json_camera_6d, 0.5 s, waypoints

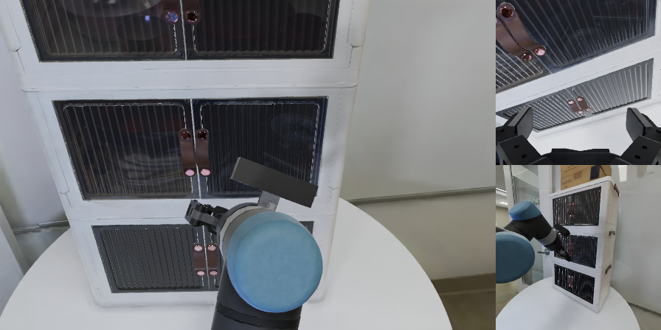R -12 81 709, -12 1 99, 93 35 11, 85. Camera 947, -1 -74 -67
{"arm": {"position": [-0.012, 0.081, 0.709], "rotation": [0.346, -0.937, 0.049, 0.930, 0.350, 0.112], "gripper": 0.085}}

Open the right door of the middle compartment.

{"arm": {"position": [-0.023, 0.031, 0.755], "rotation": [0.169, -0.913, -0.371, 0.958, 0.065, 0.278], "gripper": 0.085}}
